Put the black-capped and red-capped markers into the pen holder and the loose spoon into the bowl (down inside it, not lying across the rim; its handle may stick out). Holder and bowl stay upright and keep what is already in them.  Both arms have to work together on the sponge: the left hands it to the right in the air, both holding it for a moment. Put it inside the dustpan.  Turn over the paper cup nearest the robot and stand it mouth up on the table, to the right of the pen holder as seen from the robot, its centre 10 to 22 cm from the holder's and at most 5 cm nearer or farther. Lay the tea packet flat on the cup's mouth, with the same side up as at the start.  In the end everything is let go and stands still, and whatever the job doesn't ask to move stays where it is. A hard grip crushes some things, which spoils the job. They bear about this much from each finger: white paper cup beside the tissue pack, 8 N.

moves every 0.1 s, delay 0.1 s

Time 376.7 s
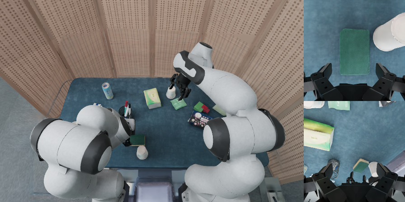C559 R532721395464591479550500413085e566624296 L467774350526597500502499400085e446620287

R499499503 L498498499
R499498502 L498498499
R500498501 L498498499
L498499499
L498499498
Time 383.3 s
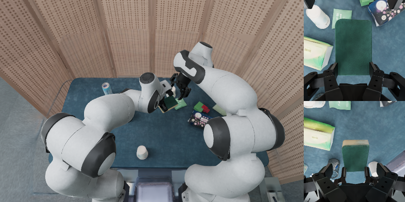C559 R532720396463591479550500413085e566624296 L515737386523596513551499414056e450621288

L496498499
L499498499
L500499498
L500499498
L499499499
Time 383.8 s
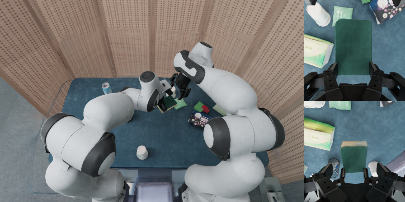C559 R532720396463591479550500413085e566624296 L514737386522597512551499414056e450621288

L499499499
L498499499
hold
hold
hold
hold
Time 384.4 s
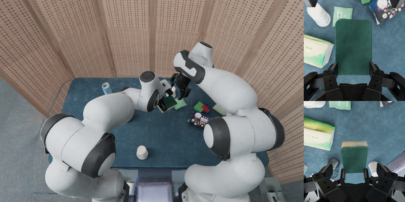C559 R532720396463591479550500413085e566624296 L514736385522597512551499414056e450621288

L499501499
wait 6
R500503500
R499505500
R498512500
R498518500
R496526501500500500500
R493532502
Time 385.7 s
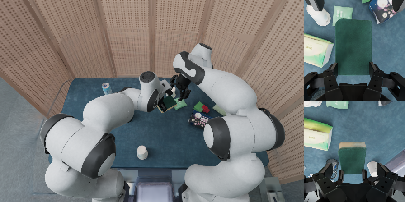C559 R532723394464590477550498414085e566624297 L514736385522597512551499414056e450621287

R490535503
R487536503
R487532503
R487528503
R490522505
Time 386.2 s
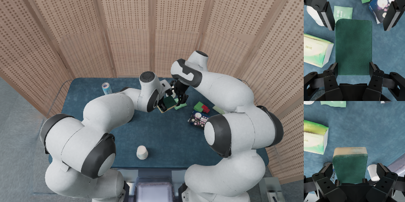C559 R529734392464590476550498414085e567625299 L514736385522597512551499414056e450621287

R492517506
R494512507
R495509507
R496507507502500500460
R496507508502500500460
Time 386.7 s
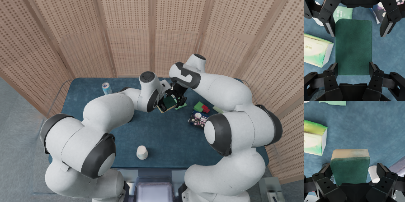C559 R528736392464590477550498414077e567625300 L514737385522597512551499414056e450621287

R496507508502500500460
R496507507501500500460
R497506504500500500460 L500498503
R498506503500500500460 L500497504
R499505503500501500460 L501496505
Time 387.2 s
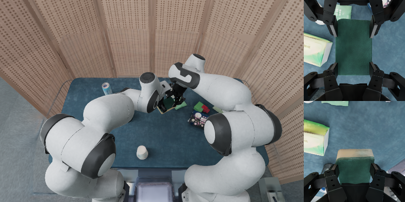C559 R527737393464591478551499414057e567626300 L513738384521597511551499414056e450621287

R500504503500501500460 L502496505
R500504503 L503496505
R500504503 L503496504
R500504503 L503496504
R500504502 L503496504
R500504502 L502496503
R500505501 L502497503
R500505501 L502498502
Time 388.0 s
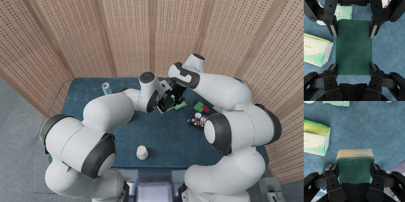C559 R527736393464591479551500414057e567626301 L514737385522597512551499414056e450621287

R500506500 L502498501
R499506500 L502499501
R499506499
R499506499
R499506499
R499506499
R499506498 L501500500500500500529
R498506498 L501500500500500500529
R498507498 L501500500500500500529
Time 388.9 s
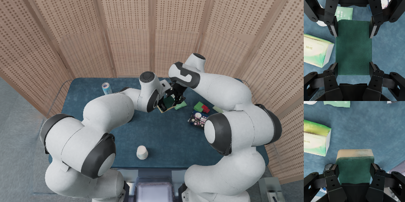C559 R527736394464591479550500414057e568626301 L514736386523597513551500414064e450621287

R499505498 L498504497499500501521
L494511492498500501512
R502497503 L493514489497500502500
R502495503 L493513490498500502500
R501495502 L495510492
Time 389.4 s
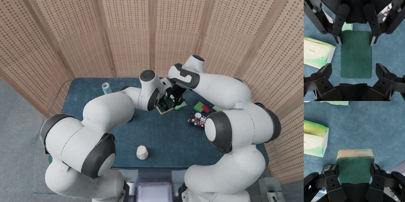C559 R527739393463590477550499414057e568626302 L515735387523596513551500414085e450621287

R500494501 L497506496
R500494501 L499502499
R500495500
R500496500 L500498502
R500498499 L500498502
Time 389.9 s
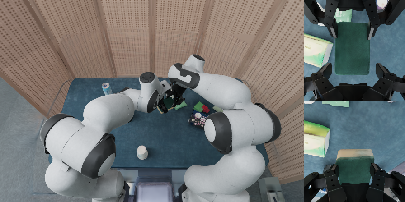C559 R527738394464591479550499413057e568626302 L514737385522597512551499414085e450621287

L498496501
L496494499
L491486496
L486478493
R499501498 L479468487
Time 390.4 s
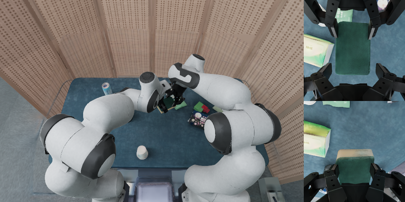C559 R527738394464591479550500413057e568626301 L514735386522596514551500414085e450621284

R499501498 L472461481
R501504499 L459458476499506503500
R504507501 L449457473499512506500
R512516505499497501490 L438465473499518508500
R520524510499494501490 L432472473500521510500
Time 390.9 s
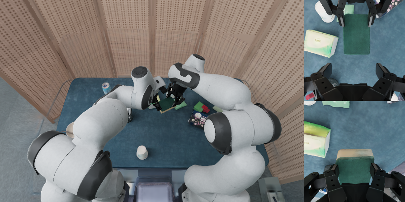C559 R528738394464591479549499413057e569627303 L501722382519597512544503410085e448620272

R538531519499480501490 L434483476500517508500
R553533528500468501490 L439490478499512506500
R563530537499459502490 L454494481499507503500
R567528542499456503490 L467495484499504502500
R568525544498455504490 L481495487499503501500
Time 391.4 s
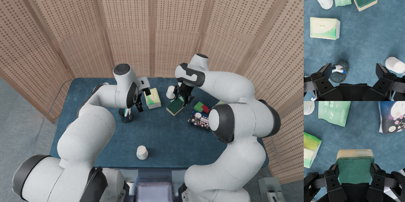C559 R548747399477592468577497436057e575634313 L480719378514598511531506405085e446620261

R568524545498454504490 L490496489498503501500
R568522544498454504490 L495496490498502501500
R569521544498454504490 L496497491
R569521543498454503490 L496497492
R570521543498453503490 L496496492
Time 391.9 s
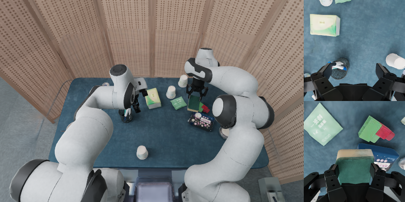C559 R578755412500591458600497494057e584649328 L479718376513599510530506405085e446621258

R570522541498453503490 L497496493
R570523539498453503490 L497497496
R571526536498454502490 L499498498
R572528533498454502490
R561531525499462503490
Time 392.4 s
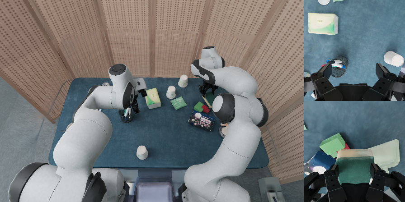C559 R605761422523590462587498549057e588659334 L478717375513599509529505405085e446621257

R550533519500469503490e513517506
R533528512501480503490e509511503
R519522508501488502490
R508514506502492502490
R502509506502494501490
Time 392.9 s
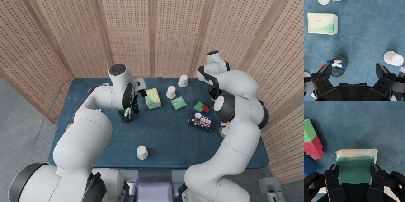C559 R615768424528590466577500564057e591662336 L478717375513599509529505405085e446621257

R501507505502495501490
R501507504502496501490
R502507504502496501490
R502507504502497501490
R502506502
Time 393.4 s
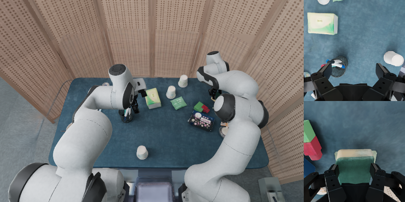C559 R615769425528590468575500566057e591663336 L478717375513599509529505405085e446621257

R502505501
R502503500
hold
hold
hold
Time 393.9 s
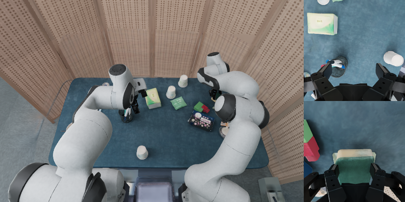C559 R616770425528591469574500567057e591663336 L478717375513599509529505404085e446621257

R498500501
R498500501
R498500501
R498500501
hold
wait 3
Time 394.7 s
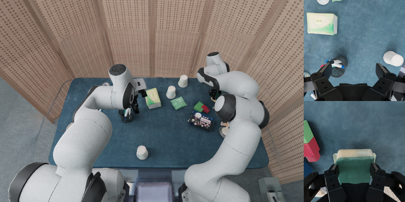C559 R616770425528591469574500567057e592663336 L478718375513599509529505404085e446621257

hold
R502501499
R504503498
R507509495
R510515492
R512521488
R513525485
R512522486
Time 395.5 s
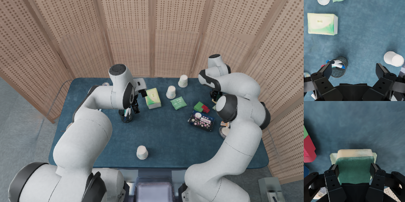C559 R619775423528591469574501567057e593664335 L478717375513599509529505404085e446621257

R510518488
R507511491
R505506493
R503503495
R503501496
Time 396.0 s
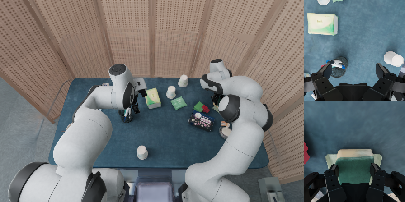C559 R621780420527591469574502567057e596665335 L478717375513599509529505404085e446621257

R503500497500501498521
R503499497500501498521
R503499497500501498521
R502499497500501498515
R501499498501500498507
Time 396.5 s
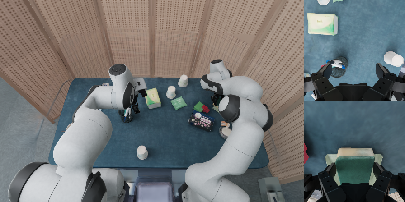C559 R622781419527591468574501567078e596665335 L478717375513599509529505404085e446621257

R500498499
R499497499
R500495499
R500495499
R501497499
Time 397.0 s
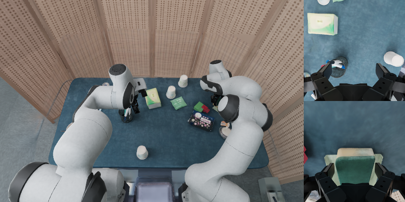C559 R622780419528591469574500567078e595664335 L478717375513599509529505405085e446621257

hold
hold
hold
hold
hold
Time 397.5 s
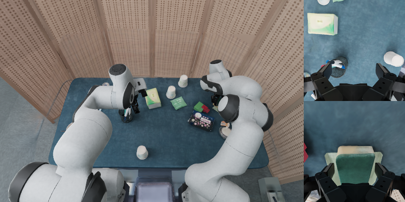C559 R622780419529591469574499567078e595663334 L478717375513599509529505405085e445621258

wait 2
R500497501 L500503497499503498500
R500492501 L500505494498506497500
R499480501 L502513486496515493488
R499468500 L503520478493523488488
R483455493 L504528468490531484491
R466446484 L504533461488537481500
R446444473497501502507 L505535459487540479500
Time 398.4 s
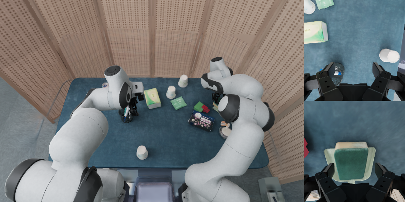C559 R619769420530591472573496568079e592656331 L479725368527596494498494400073e442620263

R435444466496501502507 L507535458487541478500
R429448460493503505500 L508534459487542478500
R428452458490504508500 L509533460487542477500
R429455458482507517500 L510531461487542477500
R431458460476510525500 L511529464486542476500
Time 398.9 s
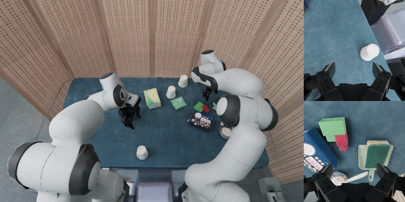C559 R596753411524591465575506565085e586647326 L479738353536586464452484414073e441620276

R432460465471512532500 L511528466486542476500
R433462473469512536500 L511529468486542475500
R431464479469512539500 L509530468486542476500
R429467483469512540500 L507531468485543476500
R428468484469512541500 L507529471487535481500
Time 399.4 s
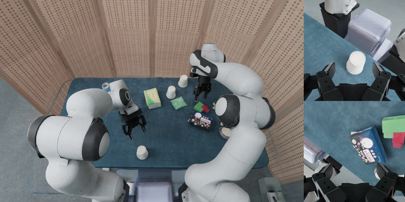C559 R571739396484575435574552542085e587650328 L481750339529569434413491452073e444622295

R429466484468513541500 L509527474490526484500
R430463484468513541500 L508518482493516489500
R432459484468514541500 L505509487496509492500
R440459485471512538500 L502501494498505494500
R447459486473511535500e517526508 L501496499499503495500
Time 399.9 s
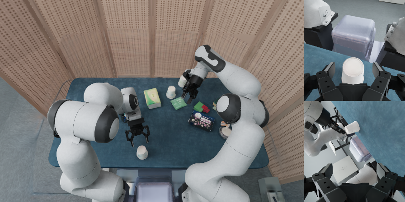C559 R542728388444527422543590501085e592661335 L483759332521560423404496471073e448627308

R461465488479508528500e513518504 L501495500500503496500
R473470490484506522500 L501495500500502496500
R486476494490503516500 L501495499500502496500
R494479498494501512500 L501495499500502496500
R499481500497501509500 L501495499499502497500
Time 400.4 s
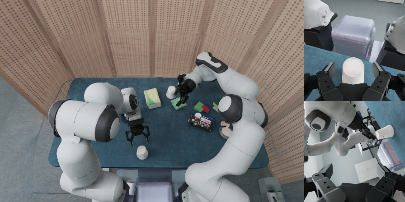C559 R533724385437506423527595485085e594665336 L483759332521560423404498473073e448627309

R501483501498500508500 L501495499
R501483501498500508500 L500496499
R501484501498500508500 L500497500
R501487502498500507500 L499498500
R501493502498500505500
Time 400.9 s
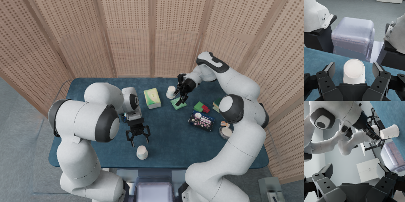C559 R533720385436502423522596484085e595666336 L483758332521559422403500474073e448627309

R501498502
R500500503
R500501503
R500500503
R500500502
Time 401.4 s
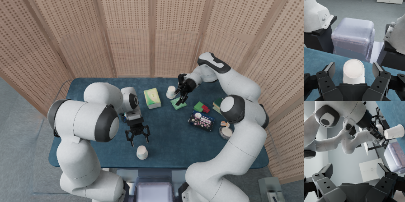C559 R533719385436499423519597483085e596667336 L483758332521558422404500474073e448627309

hold
hold
hold
hold
hold
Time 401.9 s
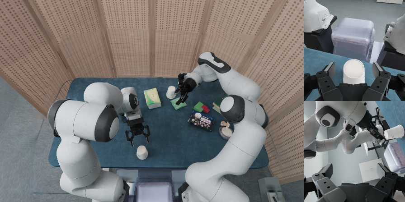C559 R533719386436499423519597483085e596667336 L483758332521558422404500474073e448627309

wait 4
L500502498
L501504497
L502509492
L504515487
L506522481
L507529477
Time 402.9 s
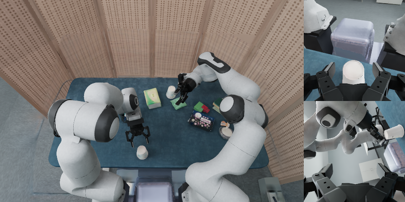C559 R533719386436499423520597483085e596667336 L483759329520558421403499474073e448628309

L509532476
L510534475
L510531478
L510529480
L508523485
